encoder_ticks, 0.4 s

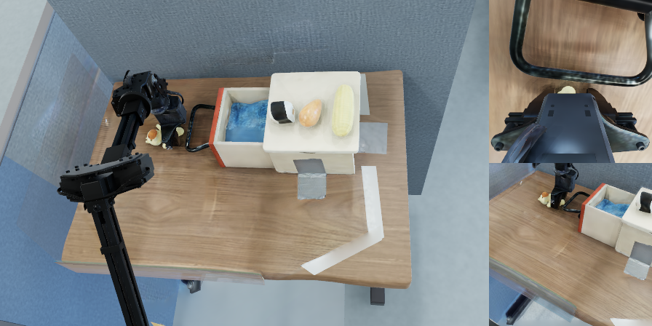R joints 16 50 -27 3 67 94, 428 118 18, -2 0 -100, -98 -17 2, 37. Camera 12 -250 767, 42 26 -87, 15 -97 -21
2229,2615,1744,2080,2808,3116,37

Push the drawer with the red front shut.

2281,2557,1668,1846,2999,3267,38
